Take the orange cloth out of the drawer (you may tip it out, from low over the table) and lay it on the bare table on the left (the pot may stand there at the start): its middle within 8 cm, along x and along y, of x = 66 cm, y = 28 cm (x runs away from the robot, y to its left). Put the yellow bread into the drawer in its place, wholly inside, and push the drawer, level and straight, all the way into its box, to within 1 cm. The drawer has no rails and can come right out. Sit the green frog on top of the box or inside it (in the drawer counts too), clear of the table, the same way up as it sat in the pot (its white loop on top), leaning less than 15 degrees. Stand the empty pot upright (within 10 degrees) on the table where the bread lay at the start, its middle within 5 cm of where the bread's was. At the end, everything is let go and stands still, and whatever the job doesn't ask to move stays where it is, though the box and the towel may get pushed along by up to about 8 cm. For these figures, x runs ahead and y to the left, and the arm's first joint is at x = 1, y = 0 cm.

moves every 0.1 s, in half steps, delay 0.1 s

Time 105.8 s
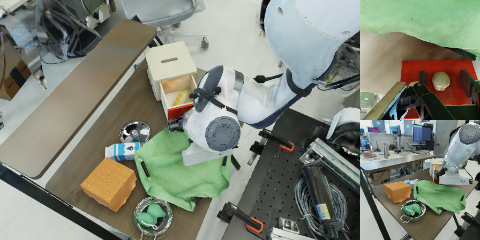C556 R502674363482577561404500472051e570527307

hold
hold
hold
hold
hold
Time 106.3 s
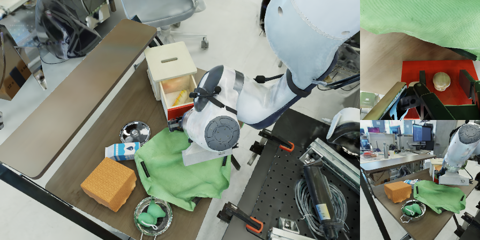C556 R502674363483577561404500472051e570527307

R502498501502500501460
R502498501502500501460
R502498501502500501460
R502498501502500501462
R502498501502500501473
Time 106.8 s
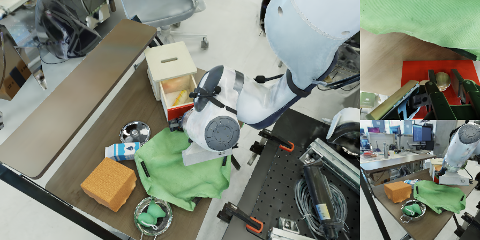C556 R502674363483577561404500472024e570527307

R502498501502500501477
R501492503496500499477
R500486506490498497477
R499482515483498494490
R496480524477498494490
R492484537477498494490
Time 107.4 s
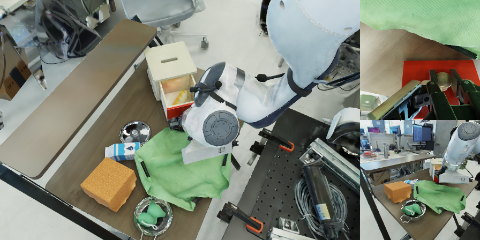C556 R502672364485581557404501473024e571527308

R488490549480498496490
R483496558484498497490
R477500562486498498490
R475506557488498498490
R472510552490498499490
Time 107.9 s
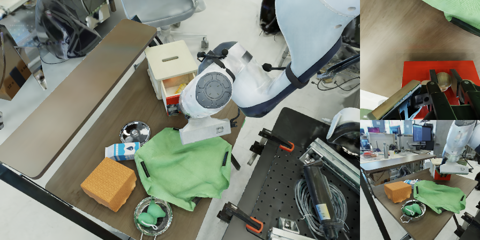C556 R501670372487586549404501473024e574527312

R475512536494498500490
R479512525
R481512513
R483510507
R484510505
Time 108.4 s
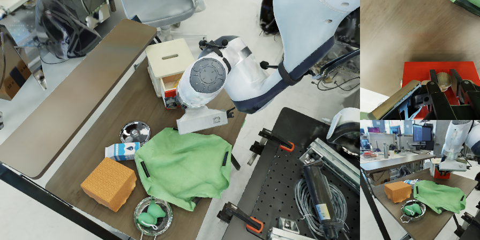C556 R500670376488587548404502473024e574529315

R484510505
R485508506
R487508502
R491506501
R494502498
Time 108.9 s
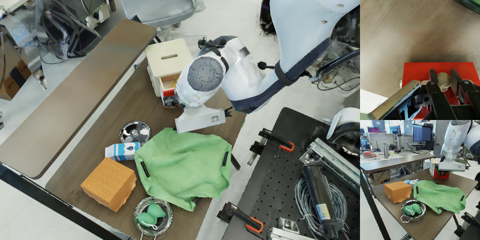C556 R499671377488587547404501472024e574530316

R497500497
R497498495
R499498496
R499498496
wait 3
R501498498500500500514
R500498500500500500512
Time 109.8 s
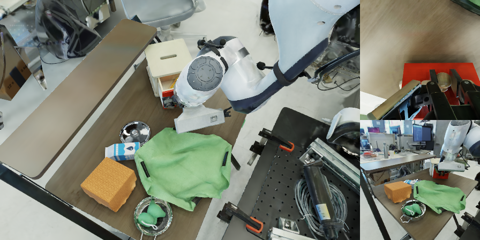C556 R498671377487588546404501472024e573530316

R497498516506500502512
R495498534511500504506
R490496562520500504500
R486498582527502507500
R480498594531502508500
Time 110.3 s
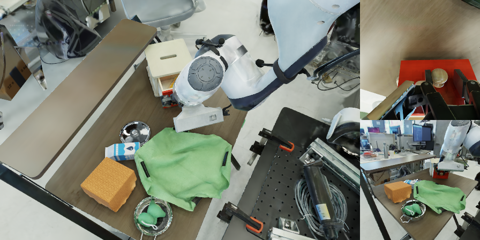C556 R496670381484585550404499470036e572532317

R476500599535502509500
R474500592533502509500
R475498589530504506500
R479496575524504504500
R483494566518502502500
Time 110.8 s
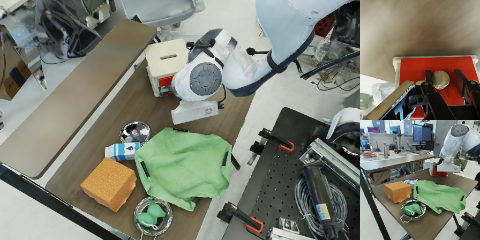C556 R493671394480577560404499471036e569537319

R488494549515502501500
R494494538513502500500
R501484517511502499500
R508476502511502499500
R514450469505502497500
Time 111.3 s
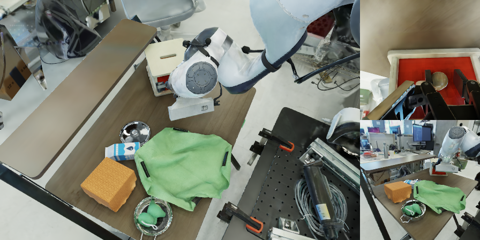C556 R491671397480576562404498471036e569538319

R523424438497502495500
R524402415484504491500
R525402418478502489500
R528398414469502486500
R536420430471500486500
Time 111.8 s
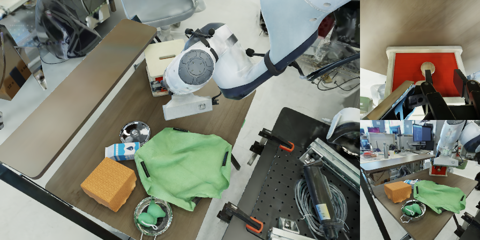C556 R488659385482583553404497471036e573530315

R541432406463508484500
R544440378460516481500
R540466345463528479500
R538486325468536481500
R538508321476544484500
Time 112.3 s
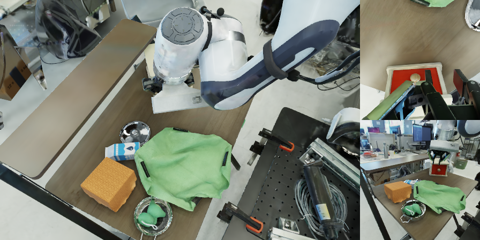C556 R487650364489594532402495482036e580521310

R538520325479550487500
R537526329482554490500
R536524333484556491500
R535522337486556491500
R533518340485556493500
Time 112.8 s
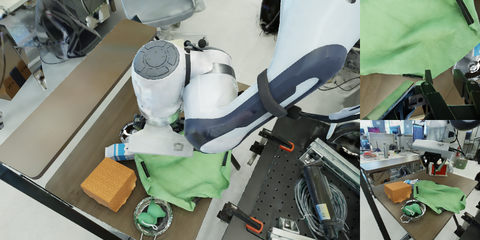C556 R486656330498598517401496510036e578519303

R531518342485556493500
R531518342487558496500
R530520344487558496500
R527522342488556498500
R523522358489552501500
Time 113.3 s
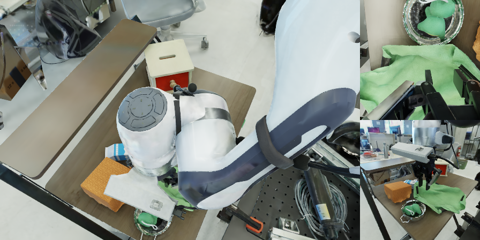C556 R485660299501600505409499541036e574518296

R520524374491546501500
R521520410494536500500
R523518438496528499500
R521512469499520497500
R521510488501514498500
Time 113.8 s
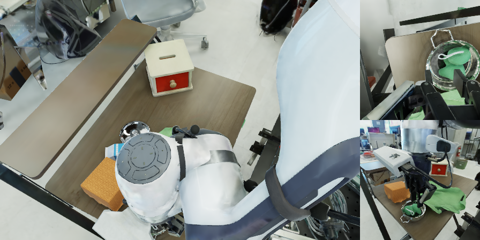C556 R485663281498600499418499557036e572519291

R520508498501510496500
R521508501501508496500
R521508501501508496500
R521508501501508496500
R518506502501506496500
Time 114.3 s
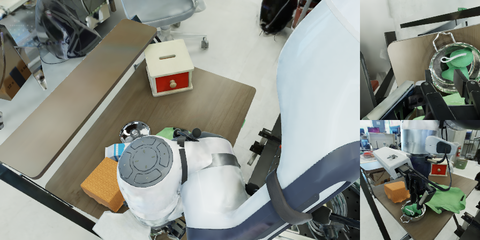C556 R486663280499600499420500560036e572519291

R512502502
R508498502
R504496501
R502496501
R501494503
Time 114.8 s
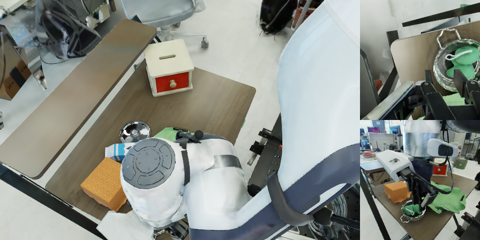C556 R488664280500600499421501561036e572519291

R501494503
R501494503
R501494503
R502496501
hold
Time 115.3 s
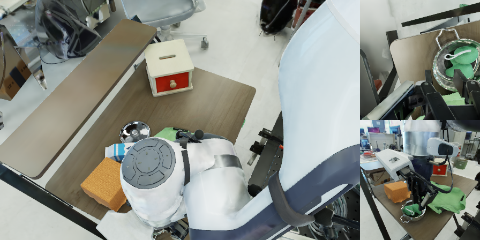C556 R487664280499600499421500561036e572518290

hold
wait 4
R506514502501500498493
R510526503501502498493
R510540503501502498493
R506550502
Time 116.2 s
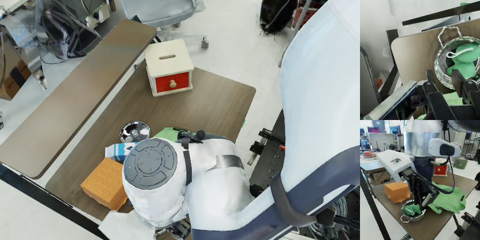C556 R489665281501600500421501561029e572519290

R498556499
R490558497
R486550498
R484546499
R481540500
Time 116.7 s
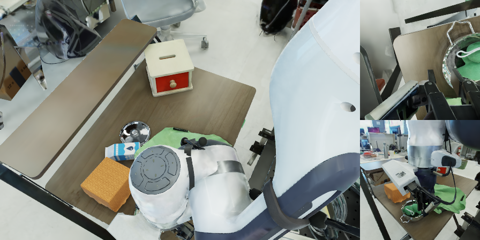C556 R492671281502600499422502562029e569521290

R479540501
R479536501
R477538501
R477538501
R477538501
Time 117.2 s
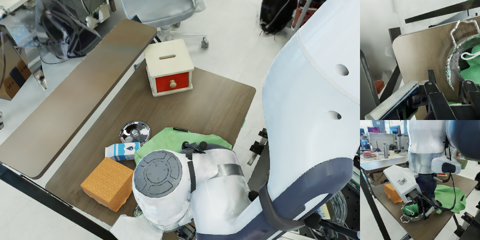C556 R492675281502600499422502562029e567523290

R477532501
R477528501
R477524501
R477522501
R477520501
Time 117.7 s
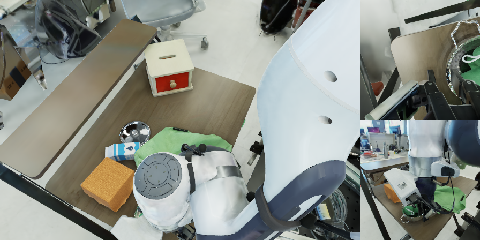C556 R492676281502600499422502562029e566524290

R477520501
R481518500
R487516500
R494508500
hold
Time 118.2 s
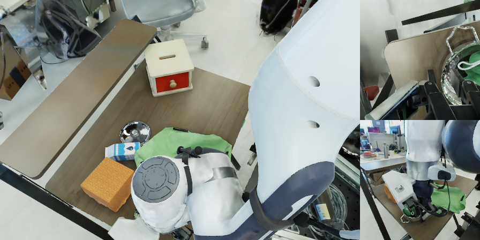C556 R489679281501600500421501562029e564526291

hold
R502494501
R502494501
R504494501
R504494501
R504494499
R504494499
R504494501
R504496501
R504496499
R504496499
